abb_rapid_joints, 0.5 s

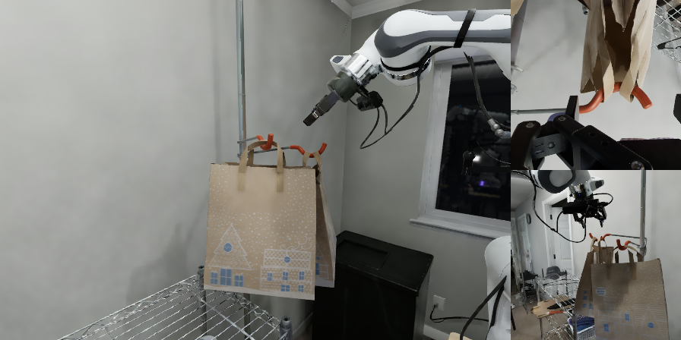R joints 20 -35 -21 -117 16 118 -41, 488 7 601, 56 42 -71, -60 80 0, 88. Camera 62 636 594, 70 -70 -16, -71 -71 -1
MoveAbsJ [19.6,-35.4,-21.5,-116.9,15.9,118.3,-41.2], vmax, fine, tool0;
g_MoveTo 88.0;

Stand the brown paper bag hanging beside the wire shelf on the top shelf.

MoveAbsJ [20.5,-34.2,-20.7,-123.0,17.0,125.8,-42.1], vmax, fine, tool0;
